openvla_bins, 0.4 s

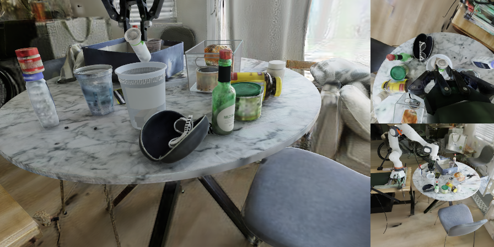R -102 -182 482, 4 97 22, -99 0 15, 27. Camera 262, -6 -89 -46

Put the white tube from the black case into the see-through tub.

128 127 127 128 128 128 0
